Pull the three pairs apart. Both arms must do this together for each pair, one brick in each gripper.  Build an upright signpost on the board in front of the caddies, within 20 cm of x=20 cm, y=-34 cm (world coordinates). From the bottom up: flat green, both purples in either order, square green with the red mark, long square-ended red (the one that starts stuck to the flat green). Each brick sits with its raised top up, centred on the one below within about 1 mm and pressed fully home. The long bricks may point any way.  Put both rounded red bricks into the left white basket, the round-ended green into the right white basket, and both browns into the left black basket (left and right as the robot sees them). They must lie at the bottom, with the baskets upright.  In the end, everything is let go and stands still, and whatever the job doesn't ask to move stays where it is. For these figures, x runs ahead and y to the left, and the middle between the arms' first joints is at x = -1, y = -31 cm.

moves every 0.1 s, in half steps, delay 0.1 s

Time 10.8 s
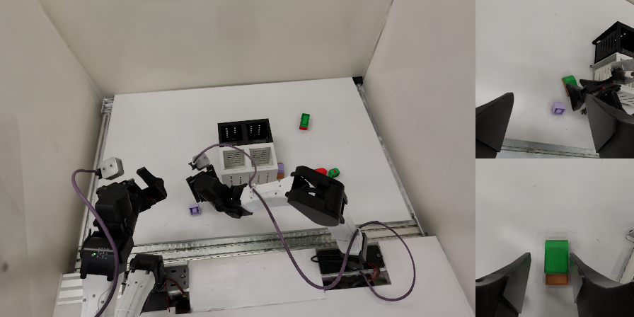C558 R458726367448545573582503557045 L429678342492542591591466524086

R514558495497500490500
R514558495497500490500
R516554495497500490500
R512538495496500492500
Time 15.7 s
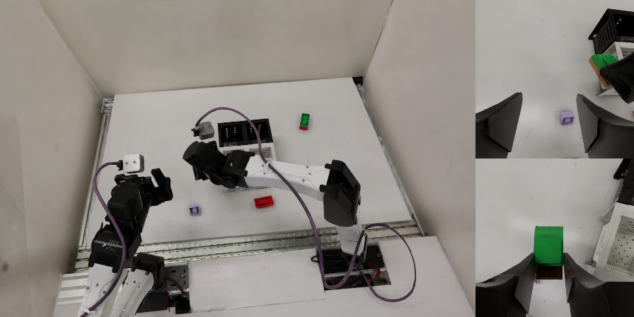C558 R464696367462561569591514538031 L436681349502534594599484504066

R564494498470512494490 L542484538523498521500
R572498504468514496490 L536478536525492519500
R574502502464516496490 L542472534527492518500
R586508505460518496490 L562474534527498520500
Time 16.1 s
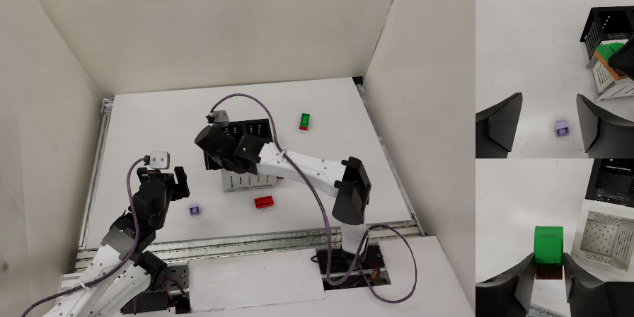C558 R474691370466568566594518530031 L446682354504529596600495497066

R570508502466516496490 L555480527521498515500
R566508500464516498490 L551482525521496513500
R560512493462516500490 L555476519523496511500
R562514493460518500490 L571474516525500511500
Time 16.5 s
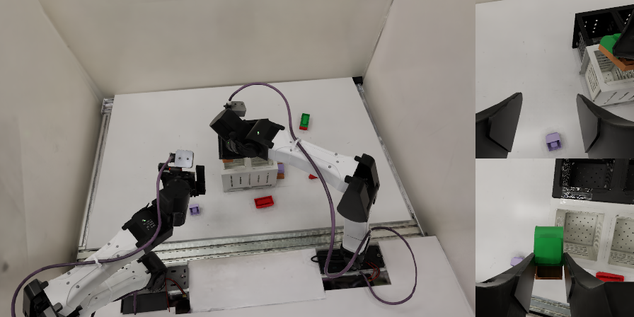C558 R485688375472575560596521519031 L458684358505524597600505493066

R553518489464514498490 L557478513522500509500
R549516489464516498490 L556482509522498509500
R539512482462516500490 L558478505522498507500
R537512482458518500490 L576482500524502509500
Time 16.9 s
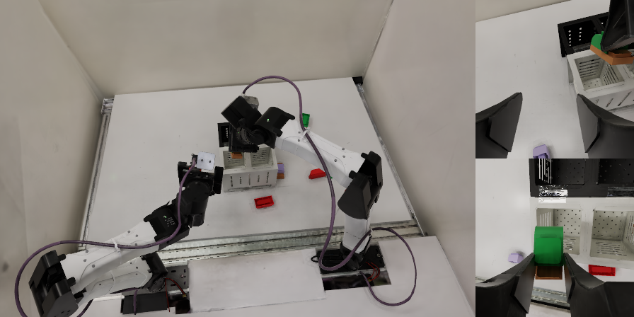C558 R492687377475581553597524509031 L469684359508517598599513490066

R529520482462516498490 L562486499518502509500
R523534481458518496490 L556482495520500507500
R513552477456518492490 L553478489520500503500
R505556474454516491490 L557482485518500503500
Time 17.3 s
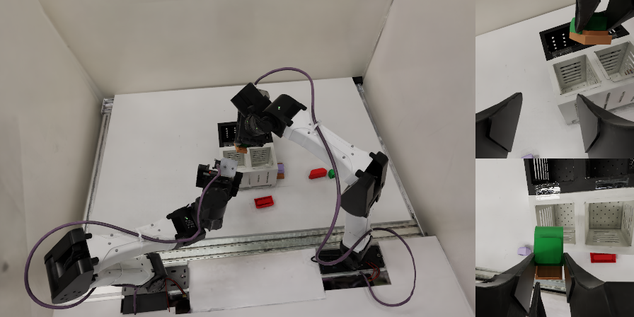C558 R496681377474584548595530499031 L481685359511511599597520487066

R503558476457516490490 L553486485516502505500
R507556476461514490490 L537482490514498503500
R507552480466512490490 L528476500512498499500
R505552480472508490490 L524476505510498499500
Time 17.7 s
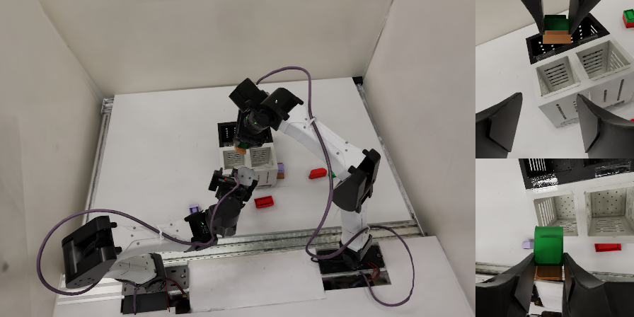C558 R496682376476588541595530491031 L489687356514507599595526485066

R503550482476506491490 L522476509508498496500
R503550486479504489490 L522476509508500496500
R503550486479504489490 L524472509508500496500
R503546490481504489490 L524470509508500496500
